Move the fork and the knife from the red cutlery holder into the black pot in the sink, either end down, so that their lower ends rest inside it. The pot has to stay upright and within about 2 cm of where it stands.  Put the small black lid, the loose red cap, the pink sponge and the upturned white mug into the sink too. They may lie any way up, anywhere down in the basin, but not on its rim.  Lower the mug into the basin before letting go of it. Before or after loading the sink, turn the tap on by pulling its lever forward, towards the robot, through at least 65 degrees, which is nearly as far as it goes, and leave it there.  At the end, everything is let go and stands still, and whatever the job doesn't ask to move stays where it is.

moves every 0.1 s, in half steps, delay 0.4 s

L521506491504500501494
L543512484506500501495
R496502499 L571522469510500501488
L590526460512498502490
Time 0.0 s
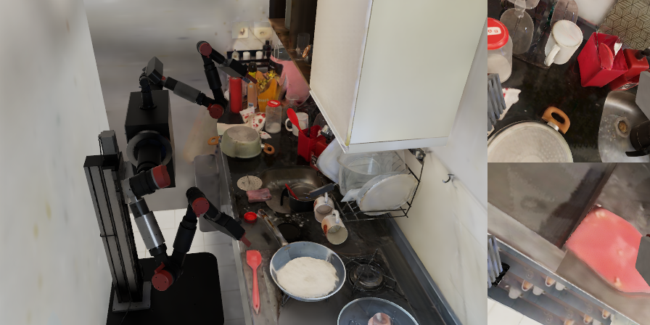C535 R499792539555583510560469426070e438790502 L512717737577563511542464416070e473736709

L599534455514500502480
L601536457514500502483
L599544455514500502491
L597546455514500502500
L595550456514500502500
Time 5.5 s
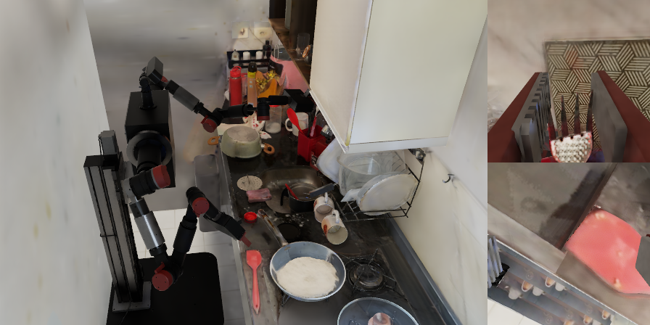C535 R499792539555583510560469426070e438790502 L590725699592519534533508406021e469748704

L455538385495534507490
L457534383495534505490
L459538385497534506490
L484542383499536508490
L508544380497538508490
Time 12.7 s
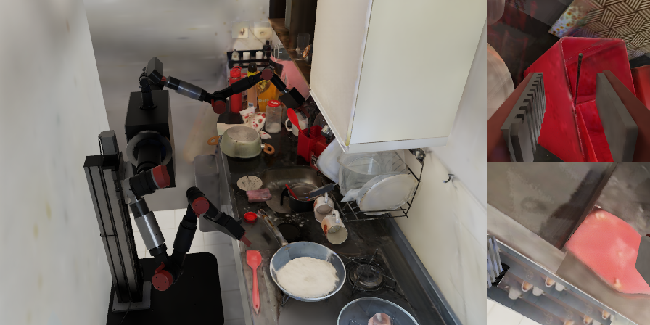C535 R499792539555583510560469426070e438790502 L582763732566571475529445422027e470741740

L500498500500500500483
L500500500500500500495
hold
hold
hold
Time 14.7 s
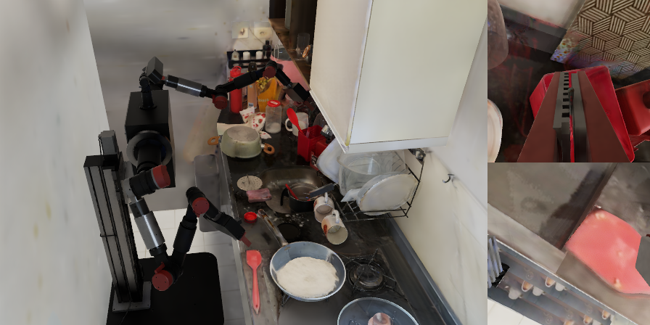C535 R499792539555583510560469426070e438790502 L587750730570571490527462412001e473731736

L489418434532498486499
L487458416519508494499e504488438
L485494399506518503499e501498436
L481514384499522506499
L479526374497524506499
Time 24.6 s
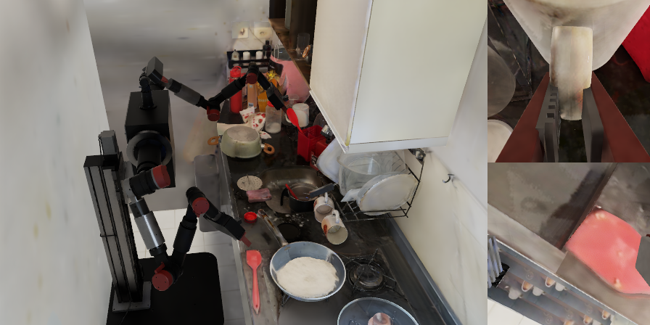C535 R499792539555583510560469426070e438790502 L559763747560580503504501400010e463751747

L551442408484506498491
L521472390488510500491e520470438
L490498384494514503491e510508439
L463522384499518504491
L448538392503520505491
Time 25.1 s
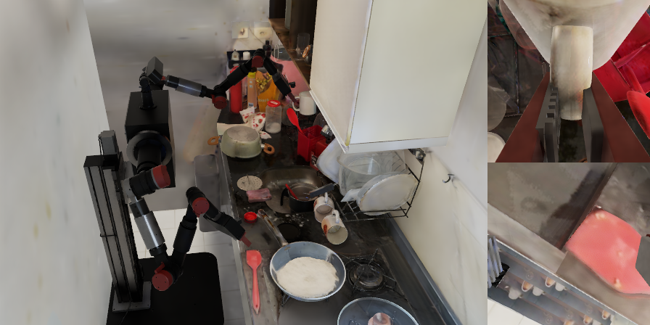C535 R499792539555583510560469426070e438790502 L567744737560580496504492400010e471734741

L447554396505518505491
L453564399506516503491
L466576405508514503491
L478586408510512503491
L493592414510508501491e477552444
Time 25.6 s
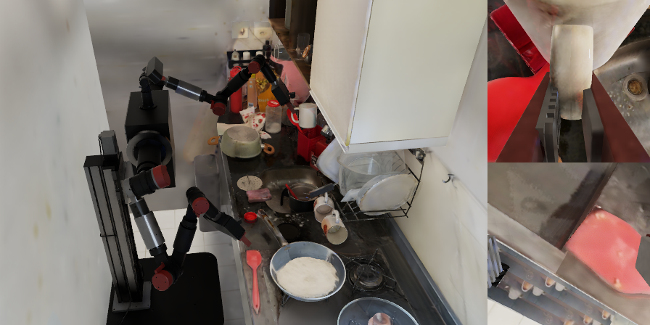C535 R499792539555583510560469426070e438790502 L562745710556581486490490401010e473736728

L503596418510504501491e477546444
L509590431510502501491
L515578446508502499491
L515558462506500499491
L510540473
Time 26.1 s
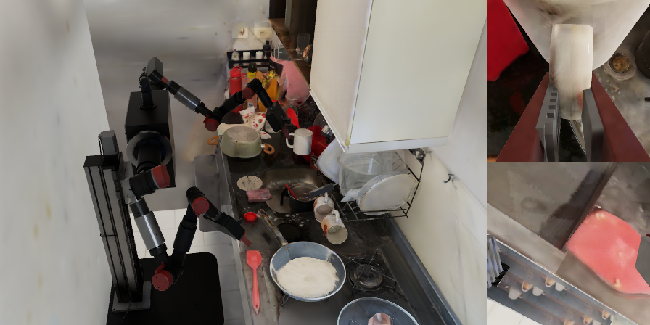C535 R499792539555583510560469426070e438790502 L555768683553584487479498402010e469752715

L506518487
L501504496
hold
hold
hold
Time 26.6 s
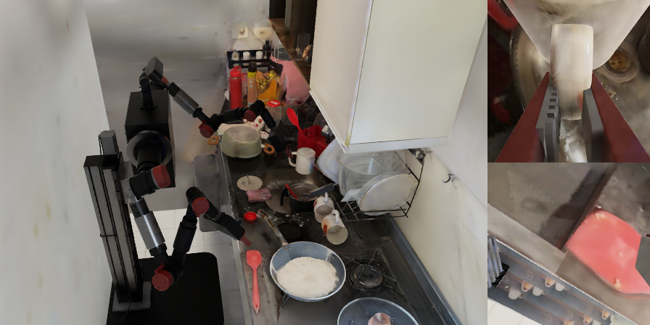C535 R499792539555583510560469426070e438790502 L558785672553585492478504403010e466757708

hold
L502526498500502500491
L502554498
L502580498498506500491
L500594498498508500491
L500592500498506500491
L500586500498504500491
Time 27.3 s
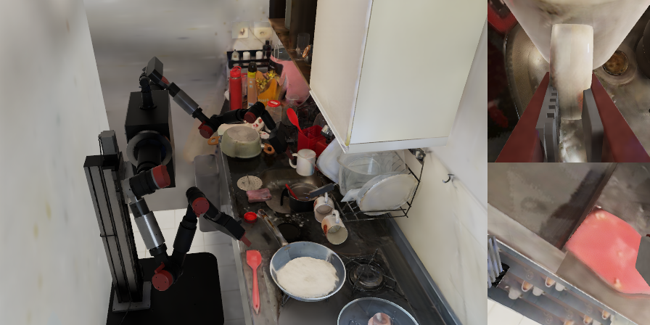C535 R499792539555583510560469426070e438790502 L559787671553584491477504403010e465758708

L500566498
L500546500498502500491
L500536500
L500536500
L500518500500502500531
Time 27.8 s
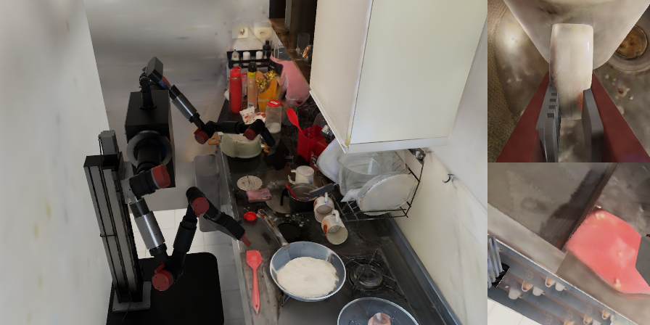C535 R499792539555583510560469426070e438790502 L559811671553584487473502404010e459768711

L500504500500502500531
L500500500500500500524
L498502500500500500511
hold
hold
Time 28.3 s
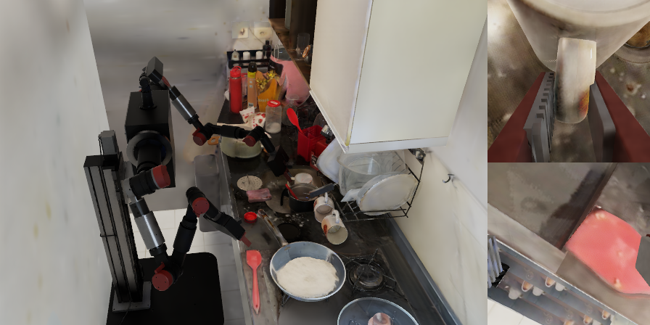C535 R499792539555583510560469426070e438790502 L559818670553583485471501404022e457771711

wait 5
L490476503
L477452507
L468432516
L461420523
L460416529
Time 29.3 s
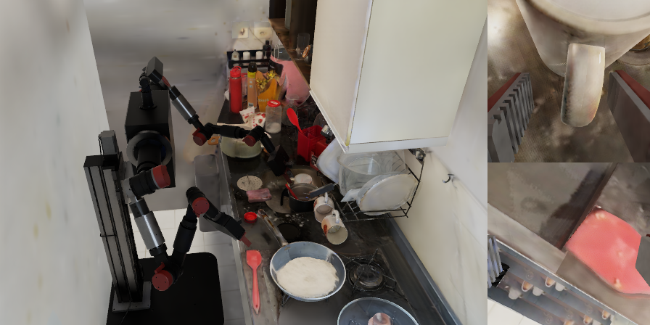C535 R499792539555583510560469426070e438790502 L559816670554583485471501404040e457771712

L461416535
L458410545
L455402550
L454400554
L454400556e521472509
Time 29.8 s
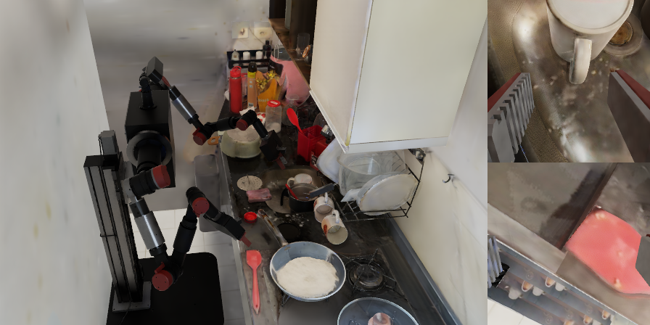C535 R499792539555583510560469426070e438790502 L550799674554583485471501404040e456772715

L461412551e522470505
L466424546
L475444533
L483460524
L492480511
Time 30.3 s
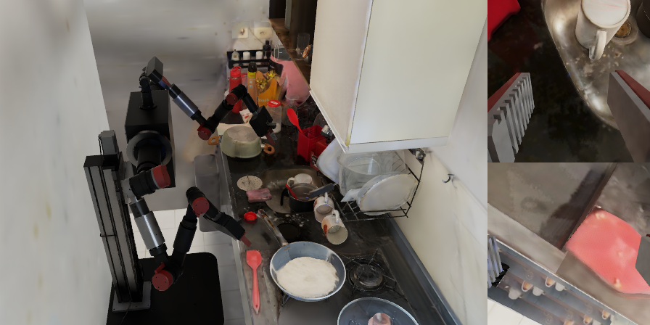C535 R499792539555583510560469426070e438790502 L537772690553583485471501404040e461766720

L500494502
hold
hold
hold
R502500500e498500498
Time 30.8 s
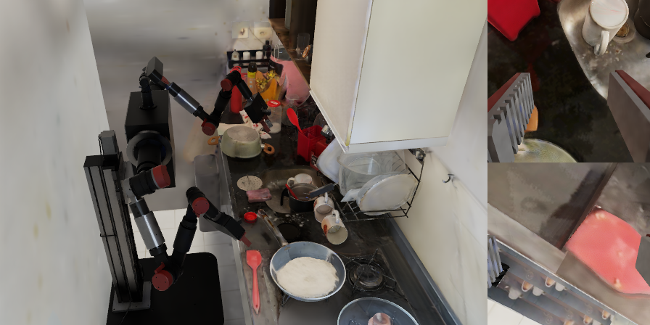C535 R499792539555583510560469426070e437790502 L532760696554583485471501404040e464760721

R503500496498498500500e495496489
R503502490498496498500e487492476
R504500486497496495500e479488465
R504500484497494495500e478482457
R505500480497492495500e473474446
R501500480494490497500e470466437
R501498480494488497500e469456433
R498498482496486497500e461448430
